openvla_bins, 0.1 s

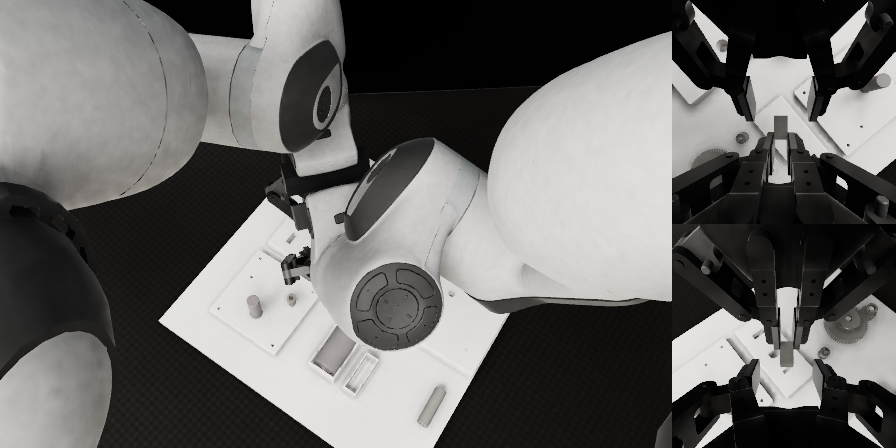R -8 33 767, -16 -9 98, 96 -23 14, 48. L -18 -3 783, 7 68 73, -96 23 -13, 11. Camera 771, 0 -50 -87

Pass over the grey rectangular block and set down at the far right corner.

128 128 128 128 128 128 132 128 128 128 128 128 128 0
